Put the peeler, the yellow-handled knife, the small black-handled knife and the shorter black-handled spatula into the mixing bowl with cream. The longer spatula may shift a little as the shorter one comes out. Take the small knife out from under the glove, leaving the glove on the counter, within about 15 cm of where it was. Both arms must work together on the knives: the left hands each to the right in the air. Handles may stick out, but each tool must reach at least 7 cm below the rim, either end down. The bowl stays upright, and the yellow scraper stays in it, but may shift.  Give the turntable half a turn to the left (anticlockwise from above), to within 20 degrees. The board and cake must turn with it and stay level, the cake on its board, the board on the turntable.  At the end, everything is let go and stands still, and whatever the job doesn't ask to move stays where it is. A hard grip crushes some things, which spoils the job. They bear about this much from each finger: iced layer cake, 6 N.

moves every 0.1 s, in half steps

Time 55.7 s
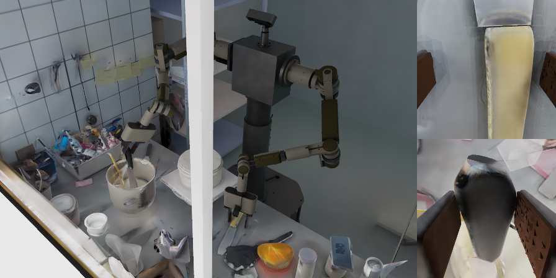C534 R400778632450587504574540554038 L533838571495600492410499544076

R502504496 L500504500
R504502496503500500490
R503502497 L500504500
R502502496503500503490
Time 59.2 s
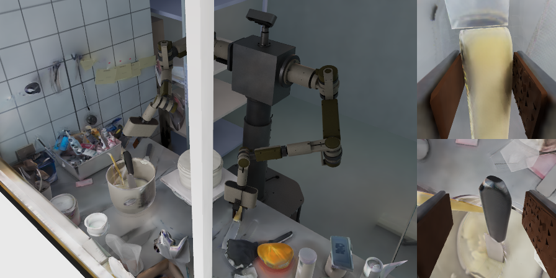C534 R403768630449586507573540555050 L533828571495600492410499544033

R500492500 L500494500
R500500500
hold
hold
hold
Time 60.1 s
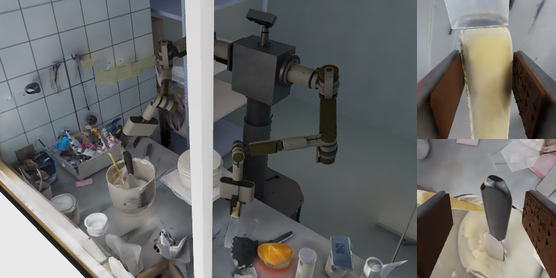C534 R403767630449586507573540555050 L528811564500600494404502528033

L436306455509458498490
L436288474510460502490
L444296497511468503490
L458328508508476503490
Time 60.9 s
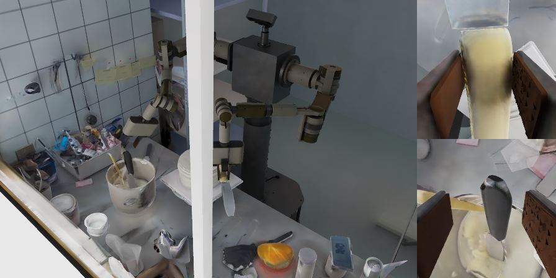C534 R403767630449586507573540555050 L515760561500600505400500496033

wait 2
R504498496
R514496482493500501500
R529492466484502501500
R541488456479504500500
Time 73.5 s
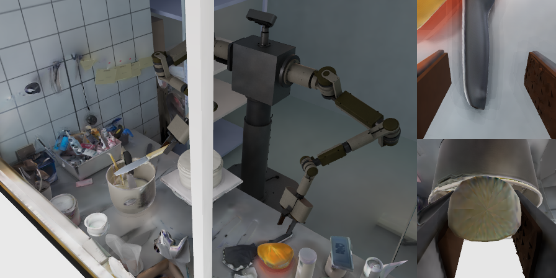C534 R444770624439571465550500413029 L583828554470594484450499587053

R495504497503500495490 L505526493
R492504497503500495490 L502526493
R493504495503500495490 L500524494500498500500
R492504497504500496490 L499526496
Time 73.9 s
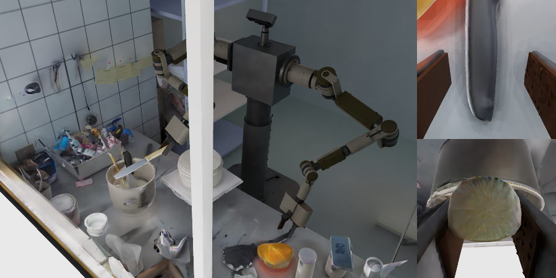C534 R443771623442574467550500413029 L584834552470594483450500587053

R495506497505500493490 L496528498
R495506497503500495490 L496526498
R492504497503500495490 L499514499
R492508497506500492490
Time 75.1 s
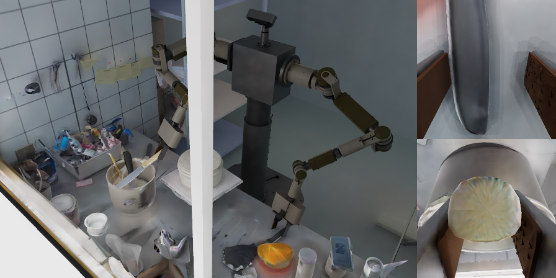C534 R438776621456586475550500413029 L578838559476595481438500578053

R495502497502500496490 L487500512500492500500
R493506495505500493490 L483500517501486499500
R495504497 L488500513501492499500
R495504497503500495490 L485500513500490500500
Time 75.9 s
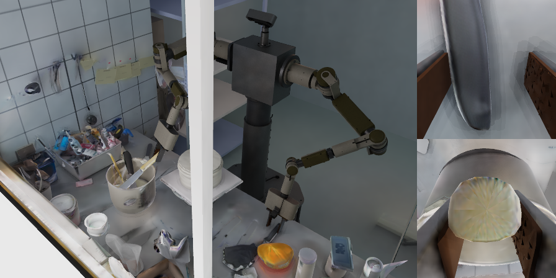C534 R435779619463591480550501413029 L574838563479596479428499569053

R493508495505500490490 L502500490501500499500
R493508495505500490490 L504502480
R495504497 L502500485500500497500
R495502497501500499490 L496500490
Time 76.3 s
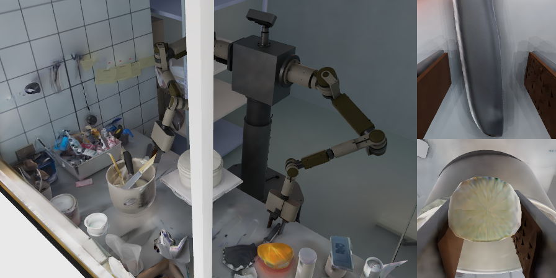C534 R434780618468593482550500413029 L574838561481596480428500569053

R495504497503500497490 L491500487501500499500
R496504498503500495490 L492500485
R497504497 L492500488501500499500
R497502497502500496490 L493500490
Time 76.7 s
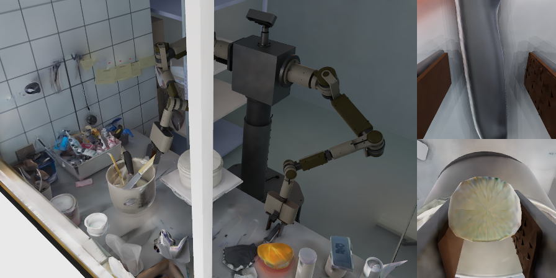C534 R433781618471594484550501413029 L573838558482597481428500569053

R499502499 L492500491501500499500
R497502497503500497490 L492500494
R497502497 L492500494503500500500
R499502499500500497490 L493500493
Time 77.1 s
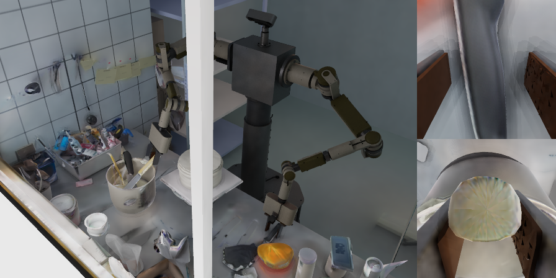C534 R432781617473595485550501413029 L571838556483597483428500569053

R499502499 L495500494501500499500
L495500497
R499502499501500499490 L495500497
L496500496
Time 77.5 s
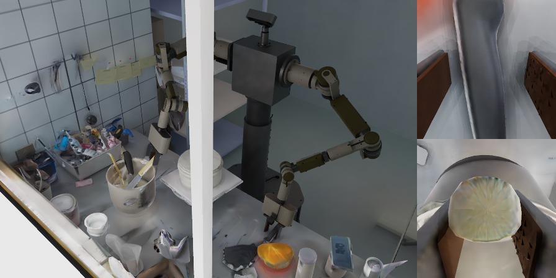C534 R432782617474596486550500413029 L570838555483597483428499569053

R499502499501500499490 L496500496501500499500
L497500497
R500500500500500497490 L495500497
R499500499 L496500498
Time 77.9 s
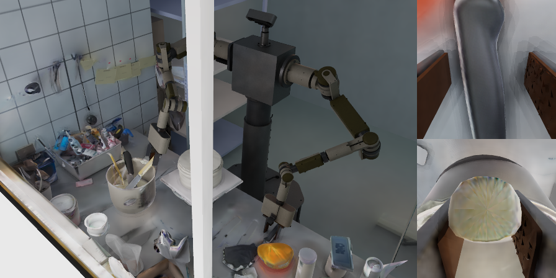C534 R432782617476596486550500413029 L570839555484597484428499569053

L496500498501500499500
R499502499501498499490 L497500497
L496500496
R499502499502500496490 L496502496
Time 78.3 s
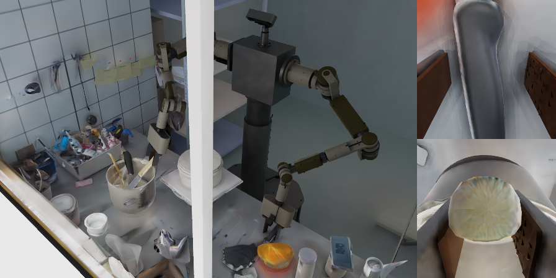C534 R431783617476596487550501414029 L569839554484598484428500569053

L497500497
L496500498501500499500
L497500497
hold
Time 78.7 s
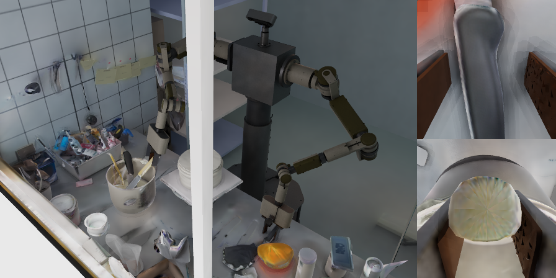C534 R431783617477596487550501414029 L568839553485598485428500569053

hold
hold
hold
R500502500500500500519 L500500500500500500460
R500500500500500500519 L500500500500500500460
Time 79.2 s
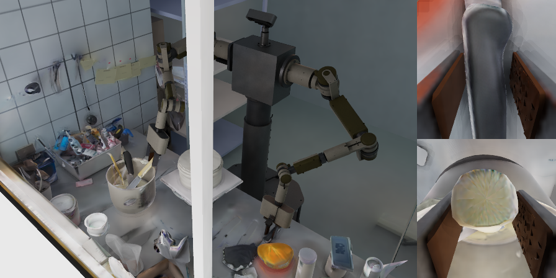C534 R431783617477597487550500414042 L568839553485598485428500569031

R500500500500500500511 L499500501500500500469
L500500500500500500471
L500500500500500500471
L500500500500500500471
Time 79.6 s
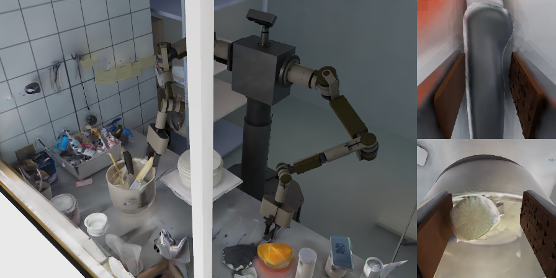C534 R431783617477596487550500414047 L568839553485598485428500569030

R500492500
R500486500
R499482499
R500482500
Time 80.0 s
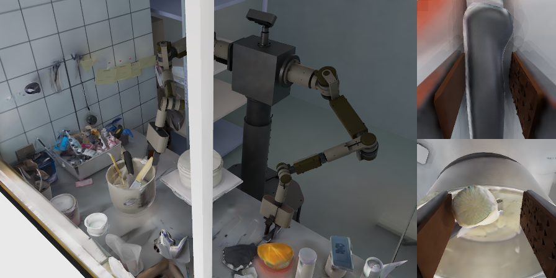C534 R431780617477596487550500413047 L568839553485598485428500569030

R500488500 L504492507504500496490
R500492500 L509484516507500493490
R500492500 L508478515507500493490
R500492500 L509480516509500492490
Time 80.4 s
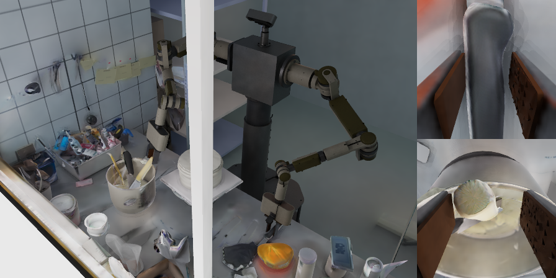C534 R431778616477596487550500414047 L571836556490599490427500569030

R500494500 L505484512506500495490
R500494500 L506486516504500496490
R500494500 L510488520504500496490
R501492501 L512490522504500496490
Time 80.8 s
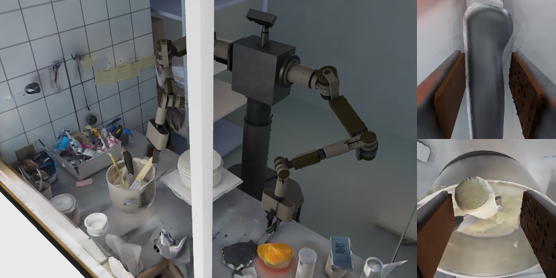C534 R431777616477596487550500414047 L573833560494600494428500569030

R501492501 L512490522504500496490
R500494500 L510490520504500496490
R501494501 L512490519504500496490
R503494503 L512490522503500497490
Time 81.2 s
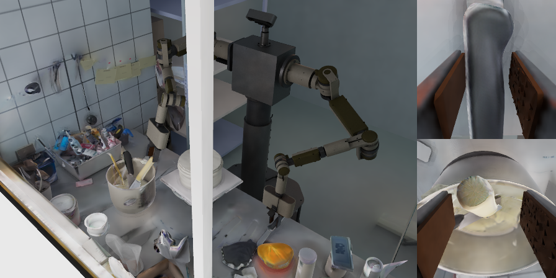C534 R432775617477596487551500414047 L575831565497600498428500569030

R503494503 L513492523503500497490
R501494501 L514492522504500496490
R503494500 L512492519503500495490
R503494500 L509488519
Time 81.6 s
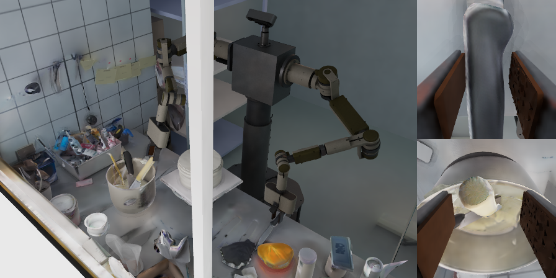C534 R432774617477596487550500414047 L578829570500600500428500569030

R501492501 L507484520503500497490
R501492501 L507484520
R501494501 L509484519503500497490
R503496503 L508486517
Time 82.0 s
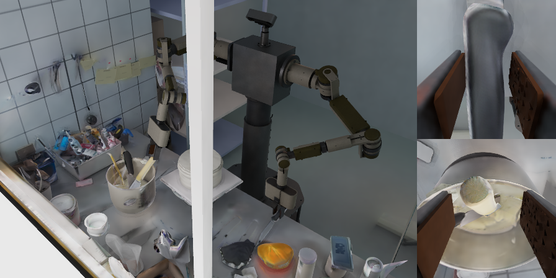C534 R433773617477596487551500414047 L580826574502600502428500569030

R503494503 L502482511
R501494501 L500478508
R503494500 L498478507
R503494500 L498480507
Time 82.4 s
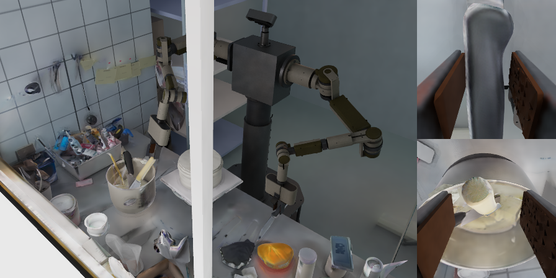C534 R433771618477596487550500414047 L580821576502600502428500569030

R501496501 L498482507
R501496501 L498484507
L498488504
R505490503 L497484503
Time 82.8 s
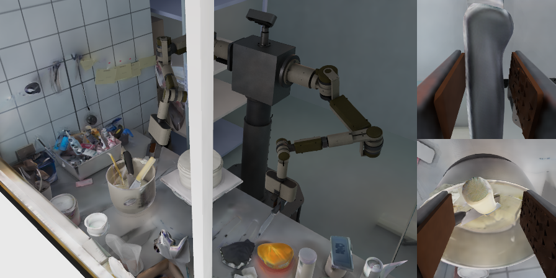C534 R434770618477596487551500414047 L579818578502600502428500569030

R510482505 L497476505
R510478505 L495472507
R509478508 L495474507
R508480506 L497476505
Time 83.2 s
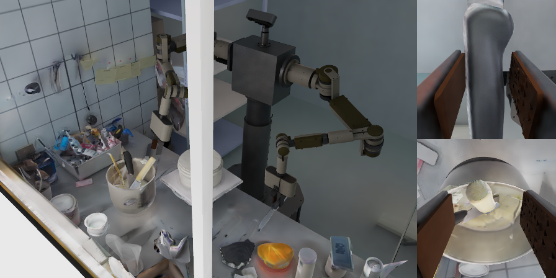C534 R436766619477596487551500414047 L579812579502600502428500569030

R504488502 L497486503
hold
hold
hold
L491496492500496500490
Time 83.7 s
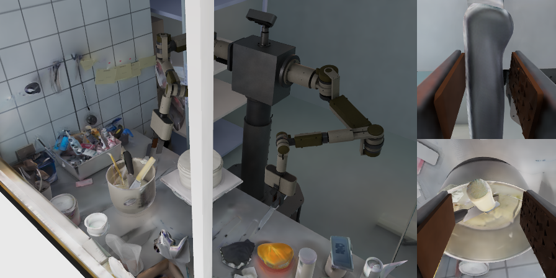C534 R437765620477596487550500414047 L578811579502600503427500569030

L462484475497486500490
L422466454496474501490
L387444443494464503490
L366418440493456501490
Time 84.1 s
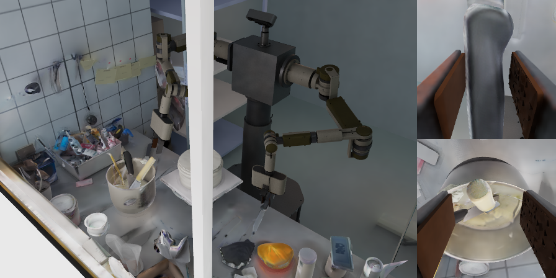C534 R437765620477596487550500414047 L561802569502600500413502549030

L348396450493454501490
L339376464493452504490
L348366483491454505490
L365368499493458504490
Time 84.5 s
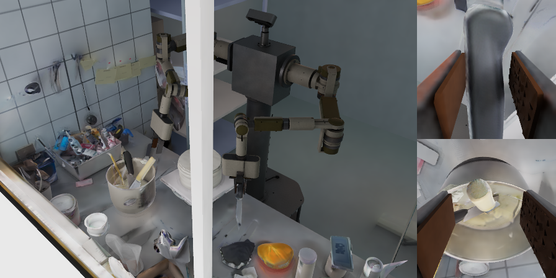C534 R437765620477596487550500414047 L529776561501600495401502513030

L387382512494464505490
L417408518496472504490
L451442517499486501490
L480480507
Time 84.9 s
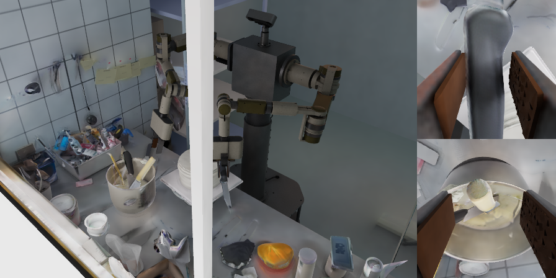C534 R437765620477596487550500414047 L514759564500600493400500496030

L496496501
hold
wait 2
R524492479494488503500
R591470427481454512500
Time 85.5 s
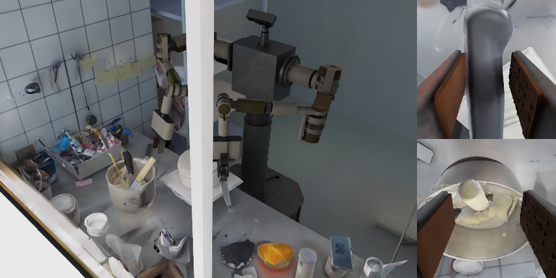C534 R441763615477595481558498419047 L514759564500600493400500496030

R678442384465416521500
R759418381455392527500
R795408419453390529500
R777418467459404520500
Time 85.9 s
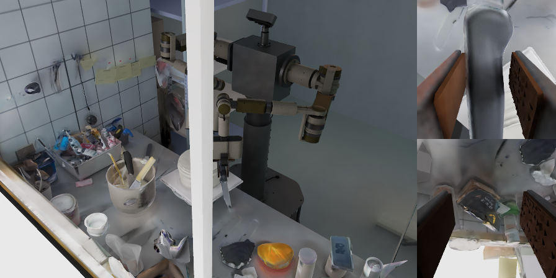C534 R497746594494578438599496485047 L514759564500600493400500496030

R681448499474440513500
R569482505491478505500
R511498501
hold
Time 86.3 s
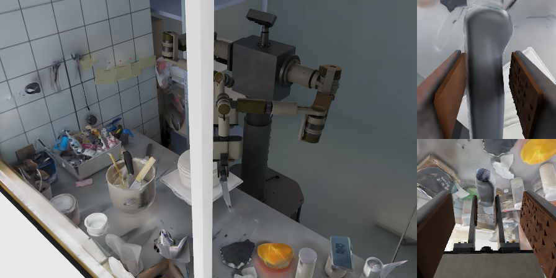C534 R512741593502572431600500503047 L514759564500600493400500496030

hold
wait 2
L500492508
L500484518
L500482521
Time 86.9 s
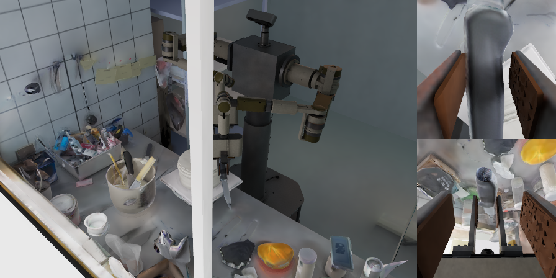C534 R512741593502572431600500503047 L514757566500600493400500496030

L499482520
L499482520
L499482520
L499482520
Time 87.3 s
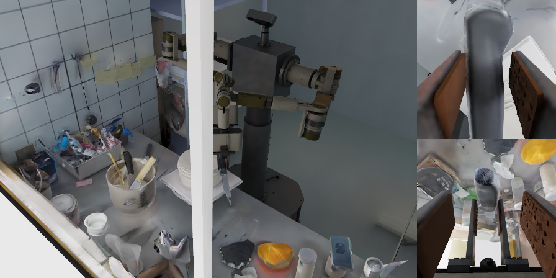C534 R512741593502572431600500503047 L514753571500600493400500496030

L499482520
L498480518
L498480518
L499480520
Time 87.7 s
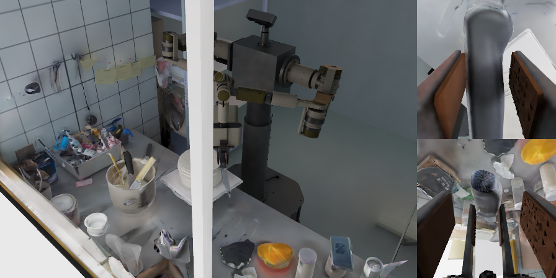C534 R512741593502572431600500503047 L514749575500600493400500496030

L499480520
L499480517
L499480517
L499478520
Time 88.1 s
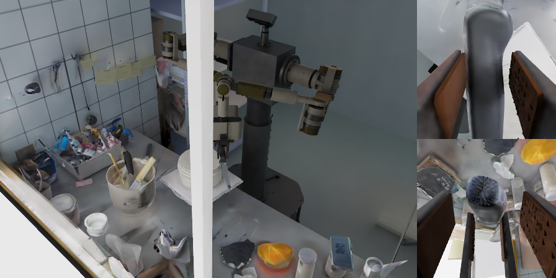C534 R512741593502572431600500503047 L514745579500600493400500496030

L499478520
L500488508
hold
hold
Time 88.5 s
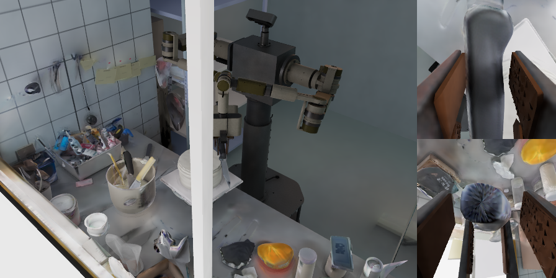C534 R512741593502572431600500503047 L514743581500600493400500496030

hold
R500500500500500500460
R500500500500500500460
R499500501500500500474
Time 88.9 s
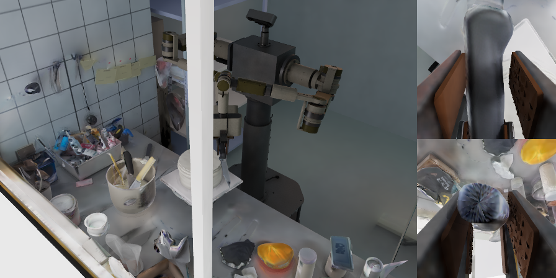C534 R512741593503572431600500503027 L514743581500600493400500495030

R499500501500500500474
R500500500500500500474
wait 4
L500500500500500500523
L500500500500500500523
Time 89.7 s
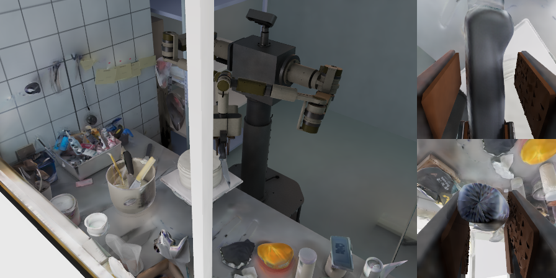C534 R512741593503572431600500503027 L514743581500600493400500495045

L500502500500500500514
hold
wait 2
L500488497
L500476494
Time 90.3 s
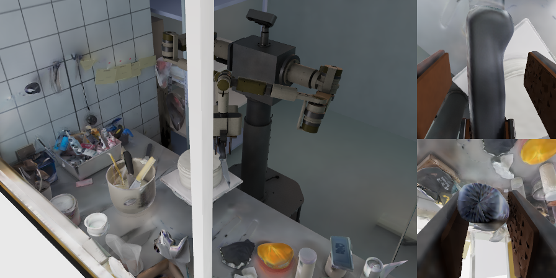C534 R512741593503572431600500503027 L514741580500600493400500496052

L499474493
L499474493
L500474494
L500474494
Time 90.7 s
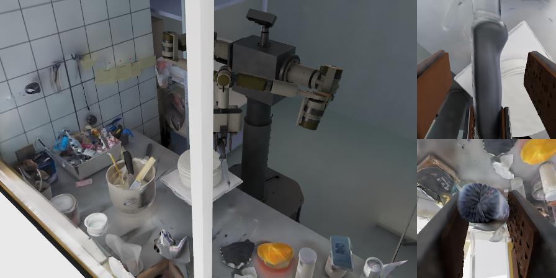C534 R512741593503572431600500503027 L514736579500600493400500496052

L499472493
L499474493
L499486496
hold
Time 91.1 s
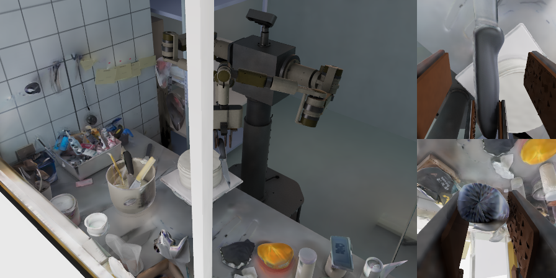C534 R512741593503572431600500503027 L514731578500600493400500496052

hold
hold
R484502503
R440510511500508500490
R380520522501516499490
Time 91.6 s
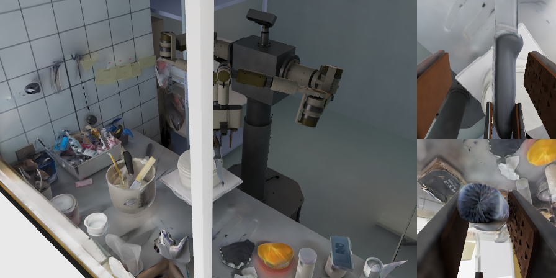C534 R504743595500573431600499500027 L514731578500600493400500496052

R335532537503522497490
R303542558503526497490
R287550580503528497490
R286556603504532499490
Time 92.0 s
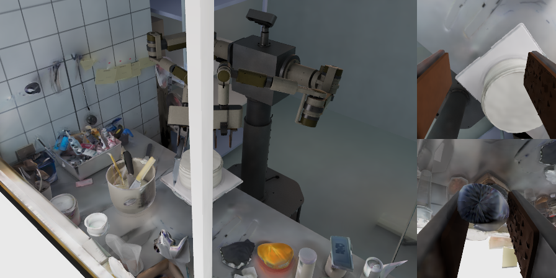C534 R462752610488574434598498480027 L514731578500600493400500496052

R301560616507532499490
R328558619507528499490
R360548614506522500490
R398536593506518500490
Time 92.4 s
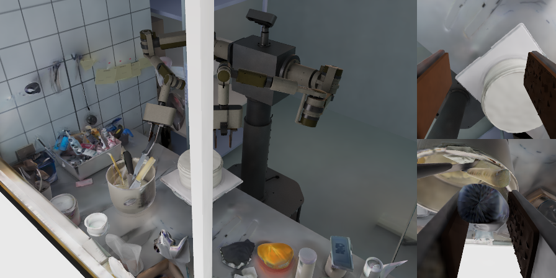C534 R429763634476577441593500462027 L514731578500600493400500496052

R440522556503512500490
R479508521
R496502504
R500502500
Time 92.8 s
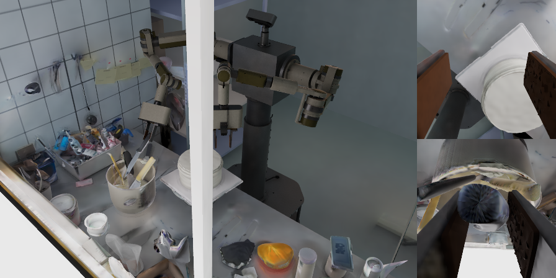C534 R424765639474578443591500459027 L514731578500600493400500496052

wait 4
L487514498501502504500
L451552490505508509500
L413600481509516513500
L390644473510520518500
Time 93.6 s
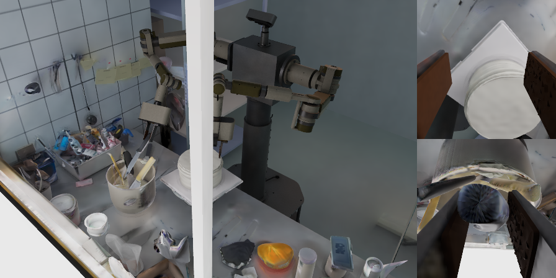C534 R424765639474578443591500459027 L500746574490600498401491505052

L384678469507524520500
L394698471502524520500
L416698475498524518500
L443680484496522514500
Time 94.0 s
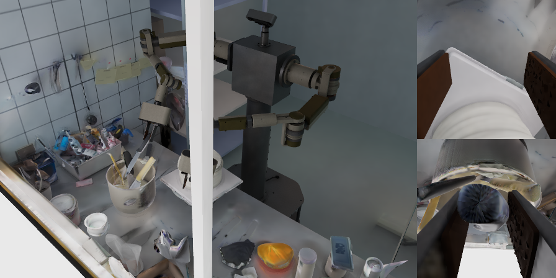C534 R424765639474578443591500459027 L478786567475597501406475524052

L467644490494516508500
L485590498496508504500
L496534501
L499506501
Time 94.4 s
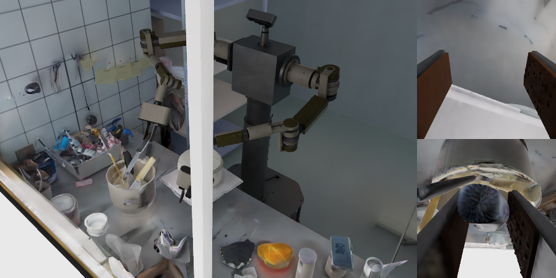C534 R424765639474578443591500459027 L475802566472596500408473530052

hold
hold
hold
R497510494506500497490 L501508501500500500460
R495520488512500495490 L503516503500500500460
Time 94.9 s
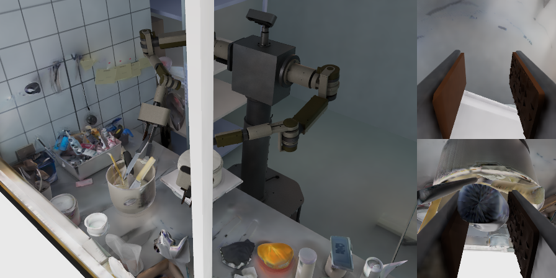C534 R423766638475580445591500459027 L475802566472596500408473530024

R494522484513500494490 L501516501500500500470
R495518486513500494490 L503516500500500500484
R496518487513500494490 L503516503
R497520484513500494490 L501518504
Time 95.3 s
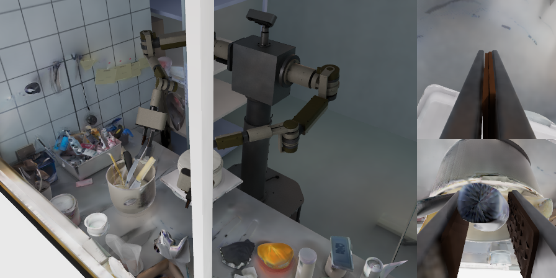C534 R422771635479586454591500459027 L475806567472596500408473530000

R497520484512500495490 L501518501
R498518486512498495490 L501516501
R496516487512498495490 L501514501
R496514487509500495490 L501512501
